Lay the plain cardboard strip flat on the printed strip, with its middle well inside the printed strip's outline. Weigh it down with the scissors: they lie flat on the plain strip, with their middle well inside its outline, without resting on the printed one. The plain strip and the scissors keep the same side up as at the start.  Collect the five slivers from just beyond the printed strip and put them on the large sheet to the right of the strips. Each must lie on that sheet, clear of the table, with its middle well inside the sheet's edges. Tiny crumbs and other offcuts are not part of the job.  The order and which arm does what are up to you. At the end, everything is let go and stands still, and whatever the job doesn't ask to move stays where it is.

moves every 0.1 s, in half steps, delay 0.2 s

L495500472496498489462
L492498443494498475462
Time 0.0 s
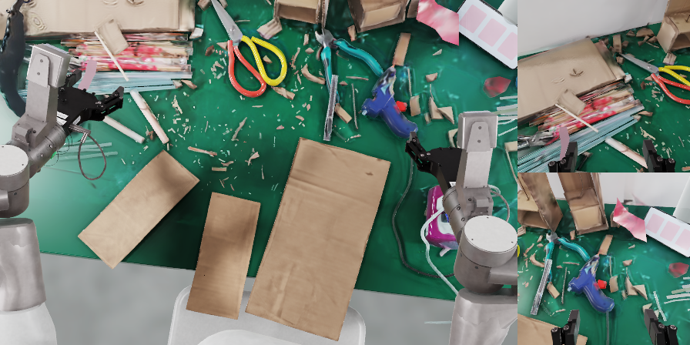C575 R572739329497559581600501502070e570731203 L433737352531556576592501461071e418729224

L485502427491496471475
L481506426491494471494
L486504442492494479500
L485506440492494477500
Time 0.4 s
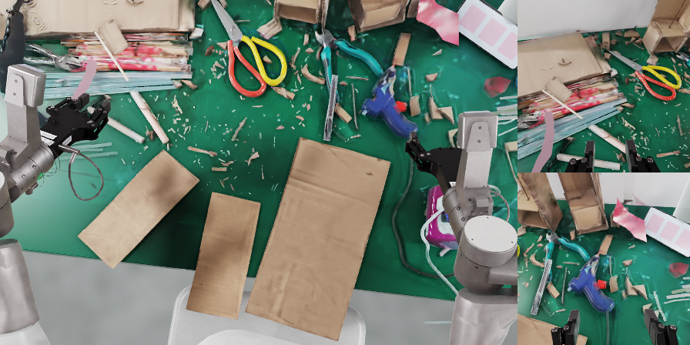C575 R572739329497559581600501502070e570731203 L432737338542553574591479464033e422729214

L492504432493496471500
L486510442492494479500
L488510441492496479500
L492508432491496471500
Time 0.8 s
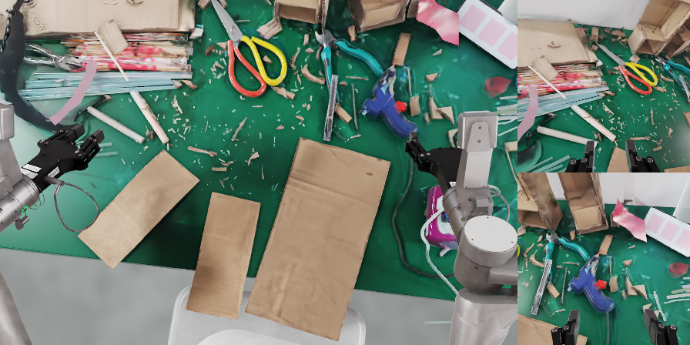C575 R572739329497559581600501502070e570731203 L430738327548549573587464467033e426728206

L488512443490494477500
L488516443490496477500e501474447
L493516434491496471500e497466438
L486522444491496481500
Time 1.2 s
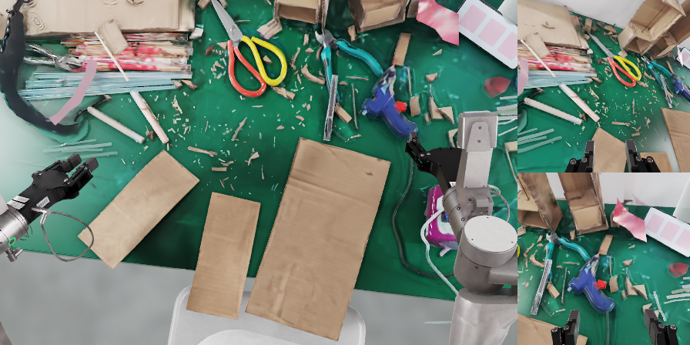C575 R572739329497559581600501502070e570731203 L430738316556542571579446470033e429725197

L488522445490496479500
L493520436491496471500
L491522451492494477500e492464453
L491524451492494477500e484458452
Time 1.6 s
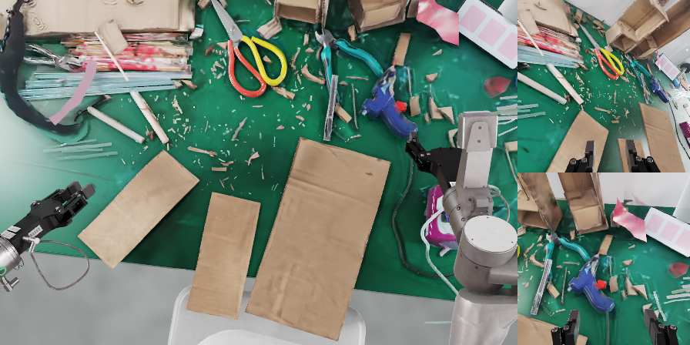C575 R572739329497559581600501502070e570731203 L428742303562535571567430476033e429718187

L497532436487498472500
L496530452488498480500
L496530456492496477500
L499532447492496467500e478462469
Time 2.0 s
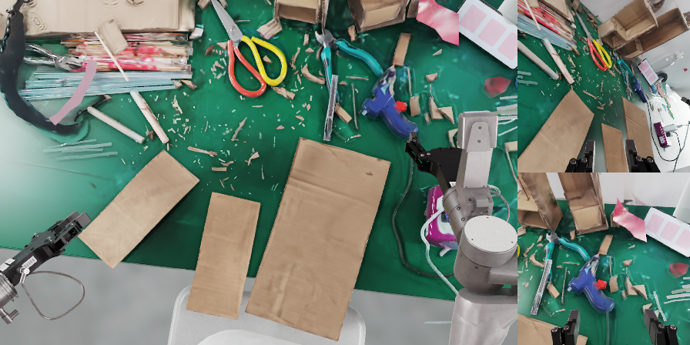C575 R572739329497559581600501502070e570731203 L428746293566528570555418482033e427712179

L496550440486494464500e466456469
L499558437484496464500
L501558447485496462500
L500560455488496464500e464490504
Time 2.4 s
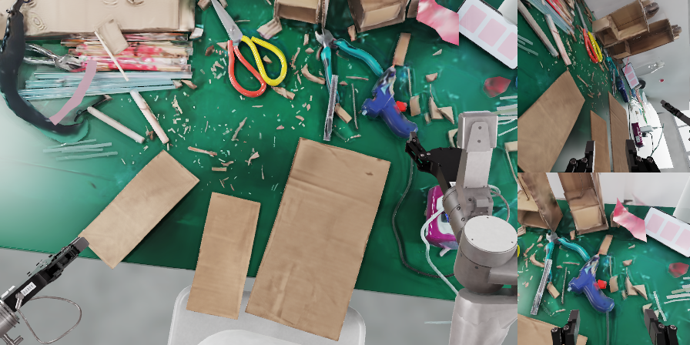C575 R572739329497559581600501502070e570731203 L428754282569515571532406490033e423707177

L502562465488496464500e456494514
L504570465486496464500
L504566479490496475500
L505556491495498485500e467512530
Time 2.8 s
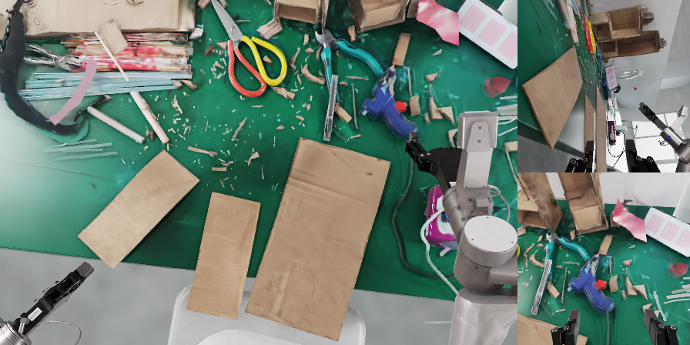C575 R572739329497559581600501502070e570731203 L428766275569504572507400498033e417707179

L503542495498500490500e460504527
L507540491495502493500
L503522495
L502516500e476496514
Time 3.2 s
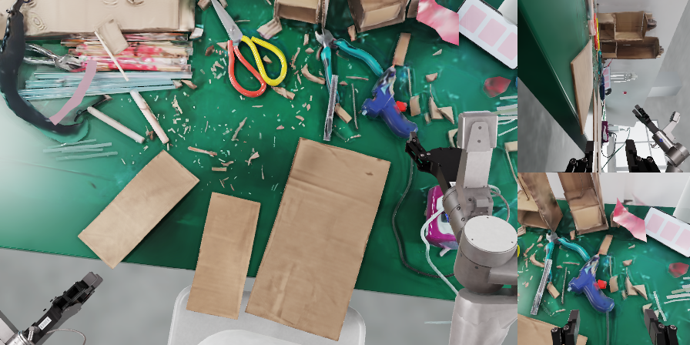C575 R572739329497559581600501502070e570731203 L428774274568500573500400500033e412709184

L502516502e474498517
L506522497
L504518499
L500514502
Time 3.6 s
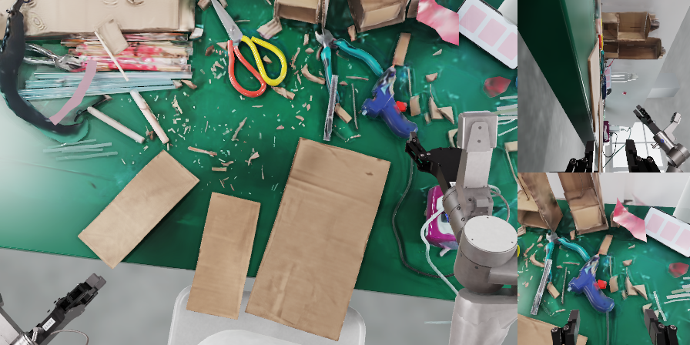C575 R572739329497559581600501502070e570731203 L429777274568500573500400501033e408709187

L502514502e477498518
L502514500
L504512497
L502504500
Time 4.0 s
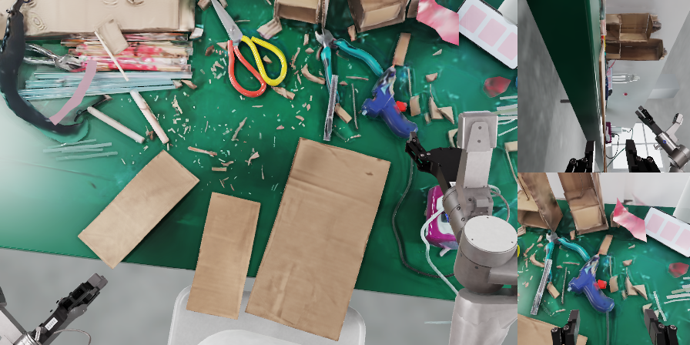C575 R572739329497559581600501502070e570731203 L429780274568500573500400501033e406710189

hold
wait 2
L510500512502500500492
L518500521502500500492
L520500523502500500494
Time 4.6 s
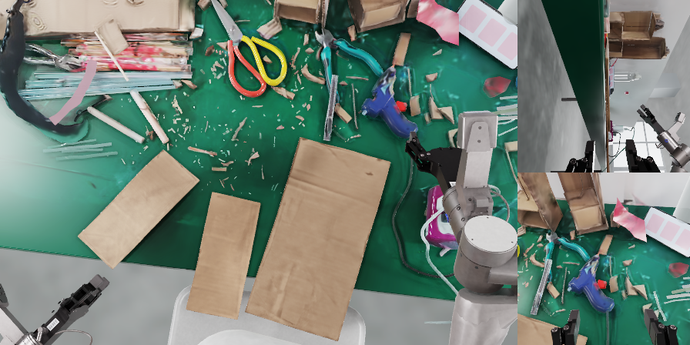C575 R572739329497559581600501502070e570731203 L429780275568500573500400501031e406710190

L515498518500500500488e491498508
L513498514500500500489e487496506
L514500508500502500494
L511502506
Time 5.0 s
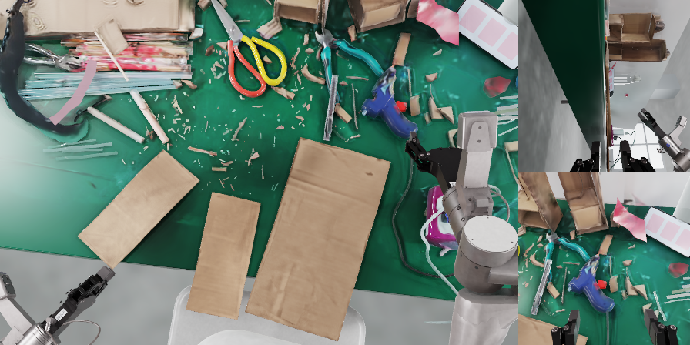C575 R572739329497559581600501502070e570731203 L433780279568500573500400500016e406711191

L510498510500500500494
L510498510500500500494
L508498509500500498494
L505498507e489496506
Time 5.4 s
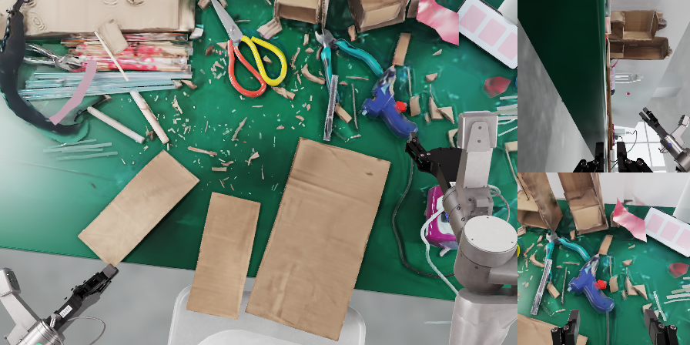C575 R572739329497559581600501502070e570731203 L434780280569501573501400500010e405711191

L505500503500500500492e489496506
L504500499500502502494
hold
hold
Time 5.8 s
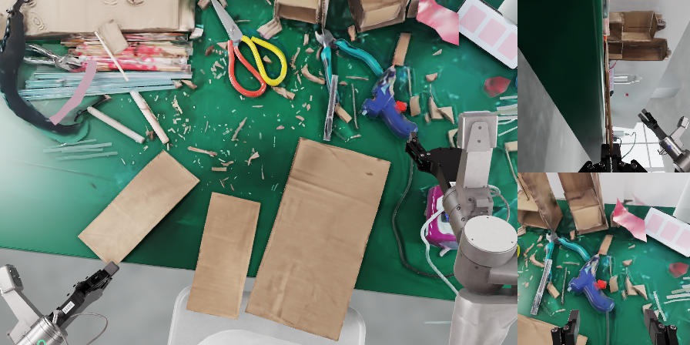C575 R572739329497559581600501502070e570731203 L435780282569500573500400500002e404710192

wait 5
L500496498
L500490498
L499480494
L501472492
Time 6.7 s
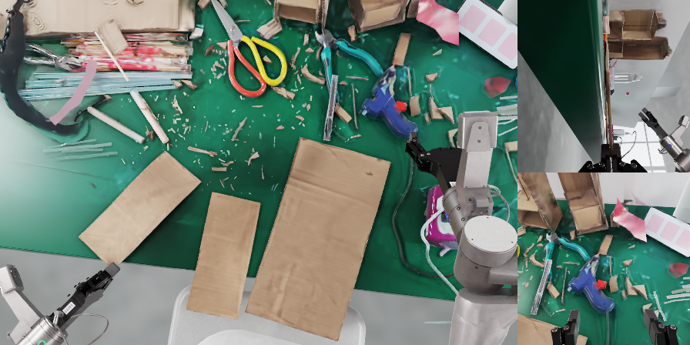C575 R572739329497559581600501502070e570731203 L435779281569500573500400500002e404709190

L501482494
L500492498
hold
hold
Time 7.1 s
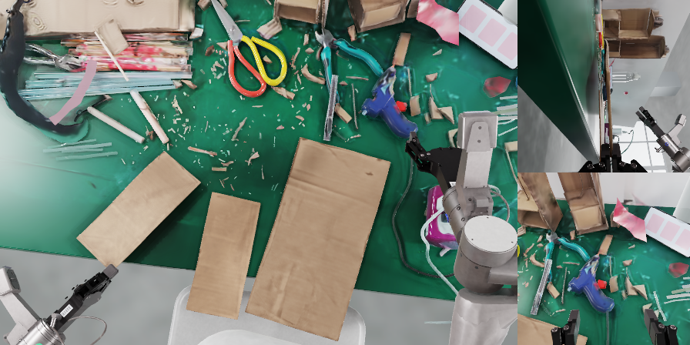C575 R572739329497559581600501502070e570731203 L435776280569500573501400500002e404707188

hold
L510496476500494498499
L522494453500488498499
L543496442498486498499
L554496450500488500499
L556494458500490498499
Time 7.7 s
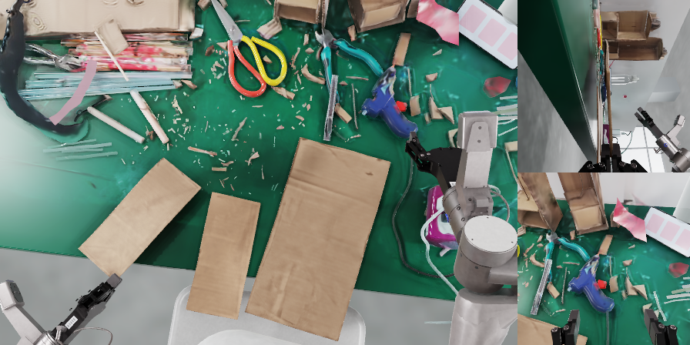C575 R572739329497559581600501502070e570731203 L439775273564500577500400500002e408704182

L559496463500490498499
L563498465500490500499
L563498467500490498499
L564500469500490498499
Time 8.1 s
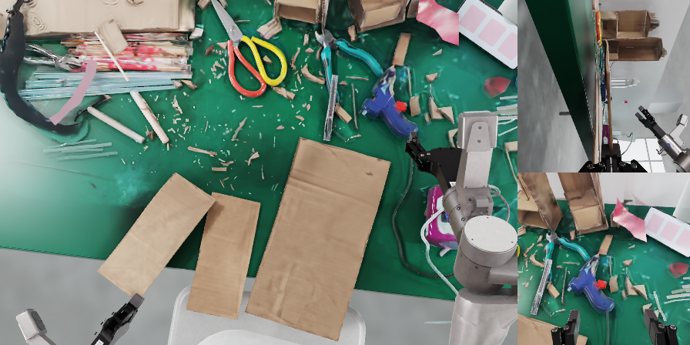C575 R572739329497559581600501502070e570731203 L452775265558500582500400500002e418701174

L568502472500488498499
L567500474500488498499e528492485
L569502476500488498499e521494490
L569504476500490498499
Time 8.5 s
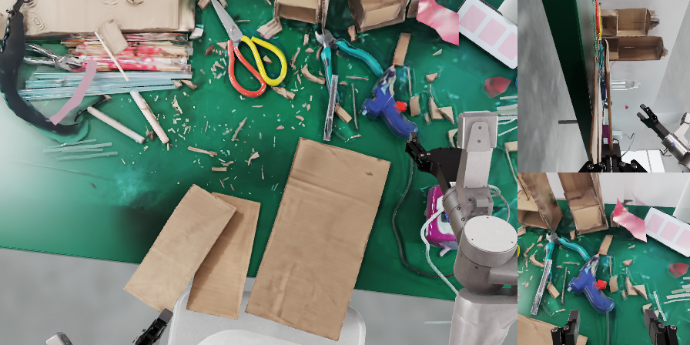C575 R572739329497559581600501502070e570731203 L463775260551500586500400500002e426700170

L563506479498490498499
L538504487498494498499
L529506491500492498499e495508505
L529508493500490500499e492512510
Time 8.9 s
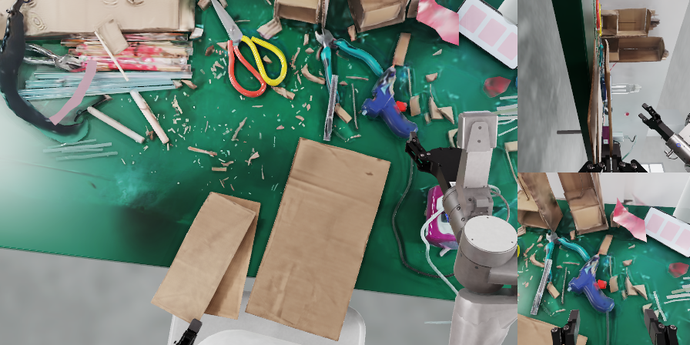C575 R572739329497559581600501502070e570731203 L475775256546500589499400500002e431700169

L539506491500494498499
L530504495500494498499
L522504498500494500499e495512509
L514502500e482512511
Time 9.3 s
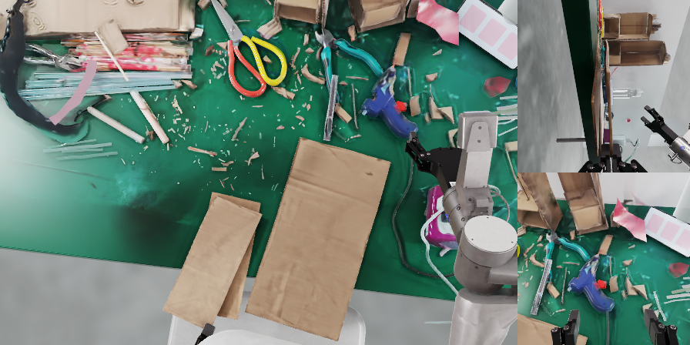C575 R572739329497559581600501502070e570731203 L479777255540500592500400501002e431701170

L516504499
L515506503500498500499
L513508506
L515508505e487520519
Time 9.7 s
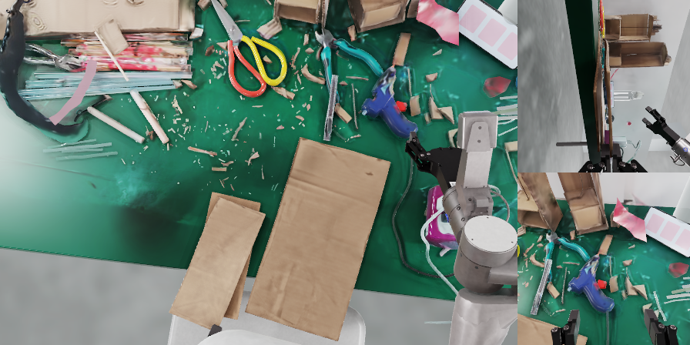C575 R572739329497559581600501502070e570731203 L482778255538500592500400500002e430703171

L509504505502500500518e480516516
L510500500502504498518
L504500501500500500513
hold
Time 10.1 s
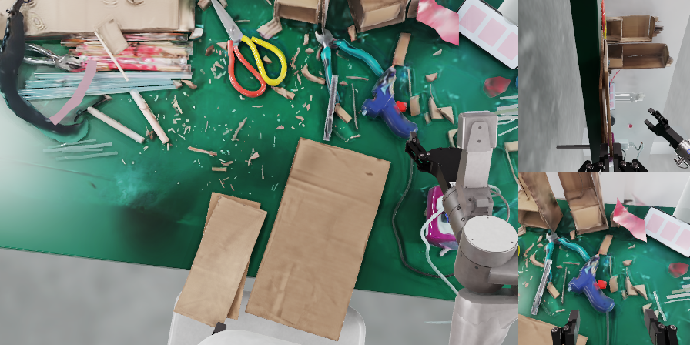C575 R572739329497559581600501502070e570731203 L483779256538500593500400500017e429705173

hold
hold
hold
hold
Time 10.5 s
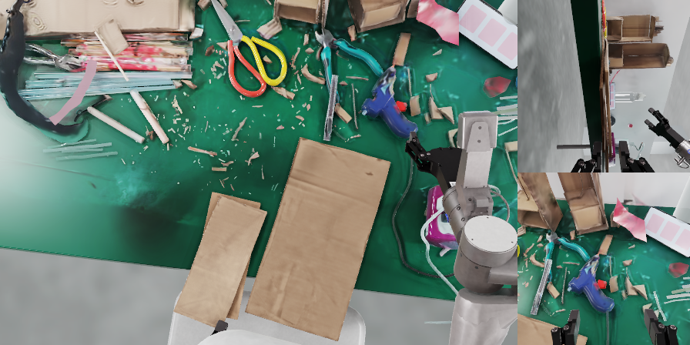C575 R572739329497559581600501502070e570731203 L484779256537500593500400500018e429704172

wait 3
L490500477
L482500452
L474478458
L472450479e454452480
L471426517e442446484
L477420541500504500500
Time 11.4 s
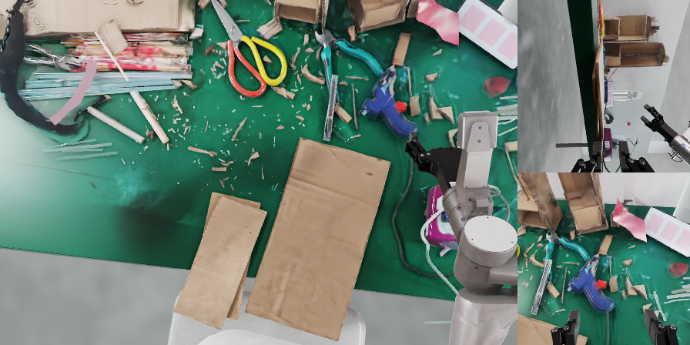C575 R572739329497559581600501502070e570731203 L479774250537500593500400500018e425699170

L480432550496512513500
L484454546490520524500
L484462549489522528500
L489464555491522528500
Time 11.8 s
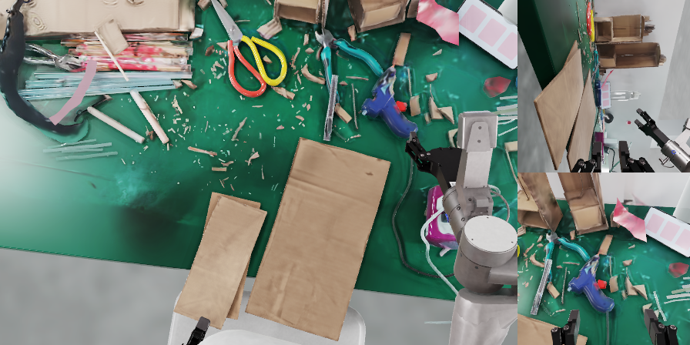C575 R572739329497559581600501502070e570731203 L476762259544508590509401505018e412689170

L493466562490524526500
L493470566490524526500
L494470570493522528500
L496476572493522528500
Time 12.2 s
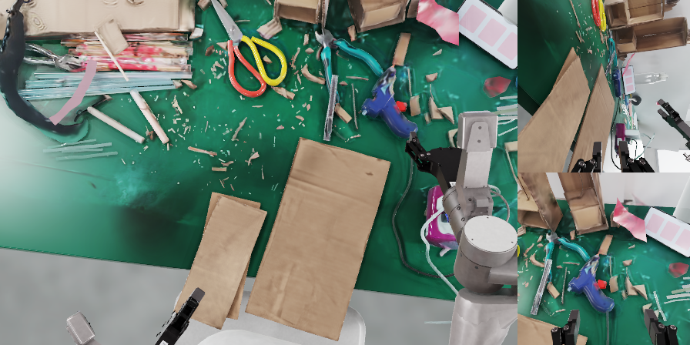C575 R572739329497559581600501502070e570731203 L474757271554526580531405510018e399683175

L500480549495516517500
L501482553497514515500
L502494560492518522500
L502484559499514516500
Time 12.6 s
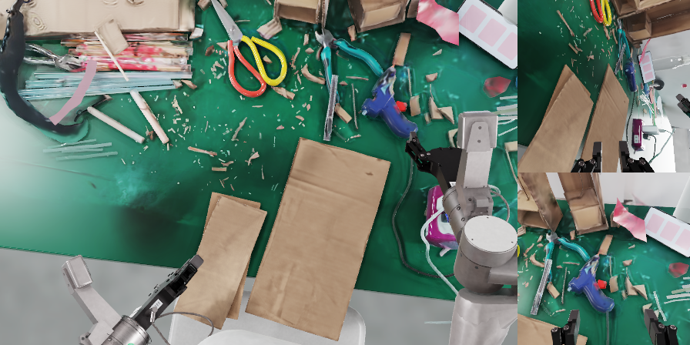C575 R572739329497559581600501502070e570731203 L473756281558541570546412513018e391684183

L504484560499514516500e488542545
L505496566492518522500
L502486560499514516500
L505486562499514518500
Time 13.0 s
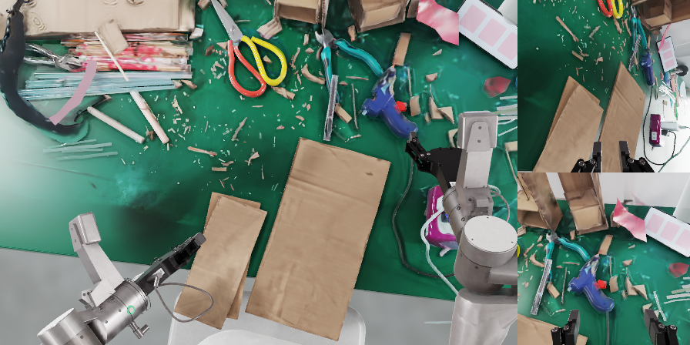C575 R572739329497559581600501502070e570731203 L474756292559553560559420512018e388692193

L507502564492516522500
L509492565499514516500
L509498565497514519500
L512506567492518522500
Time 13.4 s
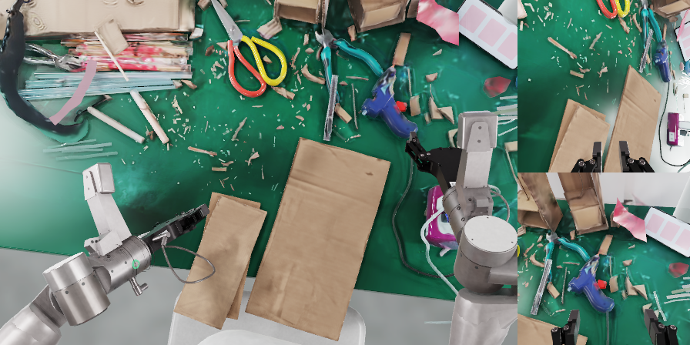C575 R572739329497559581600501502070e570731203 L475755305557564551571430508018e387703211

L509498563499516516500
L511500565497516519500e532542590
L515512564492518524500e545546606
L515500562497512515500
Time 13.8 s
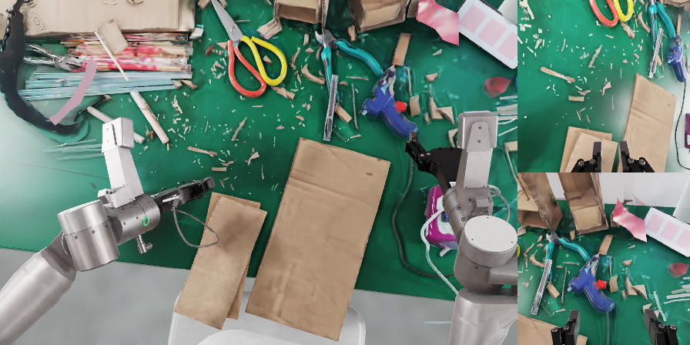C575 R572739329497559581600501502070e570731203 L477758314553574541581441504018e390711227

L517504560495514517500
L519516562492518524500
L517506552497514515500
L519510550495514517500
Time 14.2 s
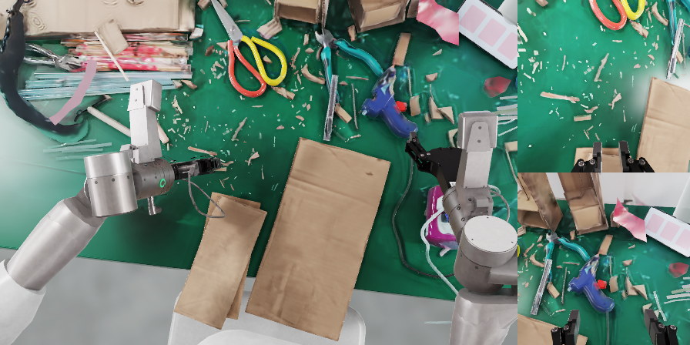C575 R572739329497559581600501502070e570731203 L480760327545584531589454496018e400716247

L518522554490520526500
L529518562490522526500e549464619
L524518559490520526500e546450614
L509512537495512519500
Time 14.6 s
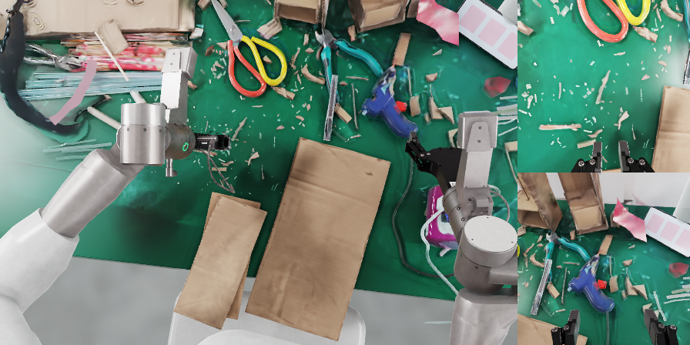C575 R572739329497559581600501502070e570731203 L485764335536591521593466488018e408715263

L511512529495512517500
L512520524492516522500e541462562
L514514524493514517500e533456559
L504512524495512517500
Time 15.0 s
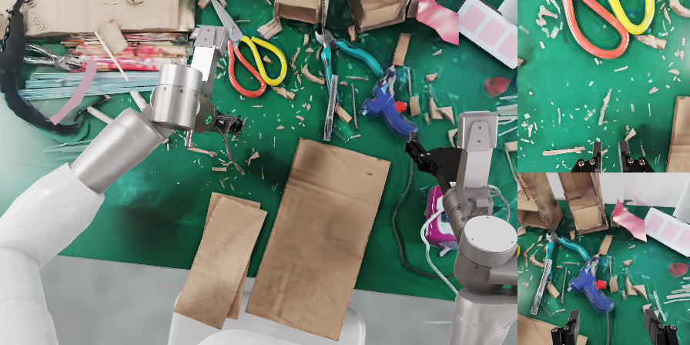C575 R572739329497559581600501502070e570731203 L488768342523597511596480478018e417708278

L505516517493512517500
L508514513493512516500e536464540
L506510511496510513500e525460536
L496508513497510515500
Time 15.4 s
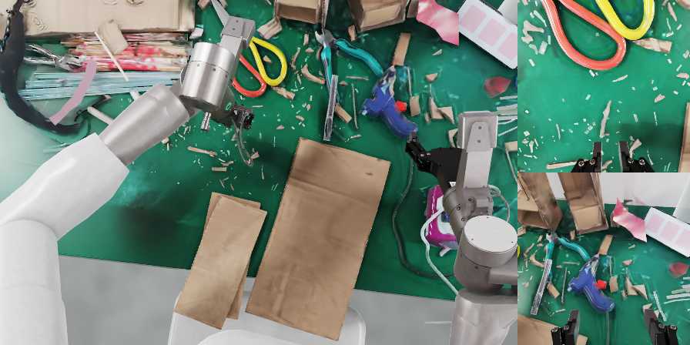C575 R572739329497559581600501502070e570731203 L490771344514599505595488471018e424702286

L501512506495510515500
L503514506495510515500
L503512504494510513500e535462528
L499506504497506509500e518466521
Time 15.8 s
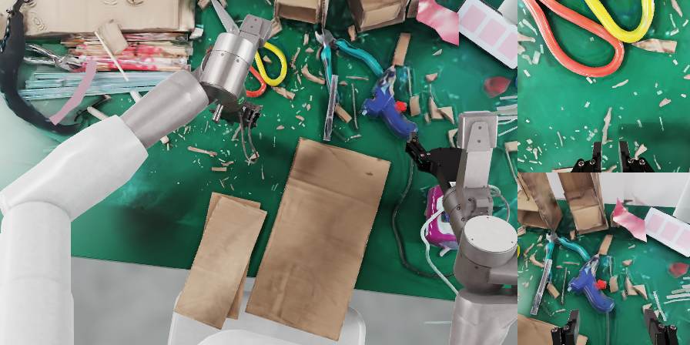C575 R572739329497559581600501502070e570731203 L490773346504600502593497465018e430697291

L490498510501502506500
L494498503
L498500500
hold
